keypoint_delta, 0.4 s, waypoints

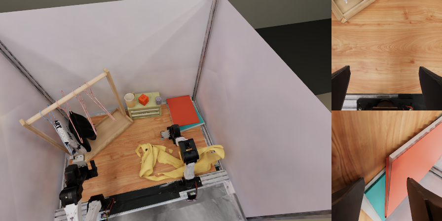R 87 1303 683, -17 67 72, -17 -74 65, 55. L -472 1052 274, -17 65 74, 97 0 23, 87. Camera 1334, 0 83 56, 100 0 0

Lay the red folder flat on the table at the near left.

R499505506499492514504476511 L500500500500500500500501500
